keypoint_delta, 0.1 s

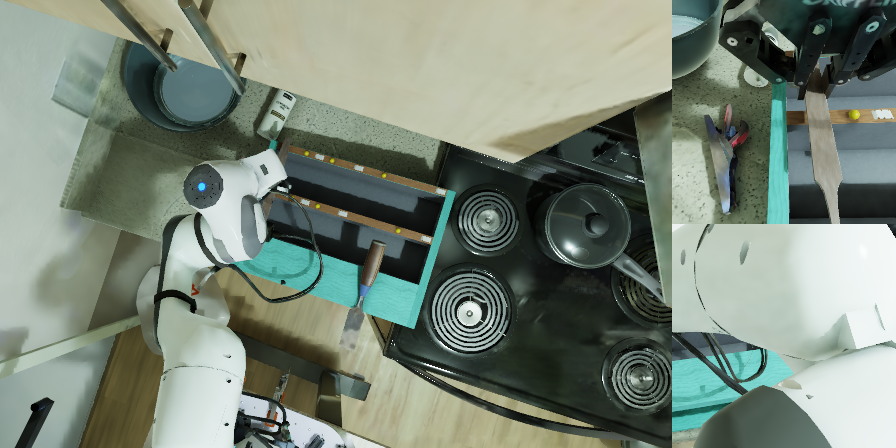R -148 1031 149, 20 97 16, 94 -14 -30, 22. Camera 1172, 0 100 5, 100 0 0

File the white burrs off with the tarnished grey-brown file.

R535477503521497491480503504
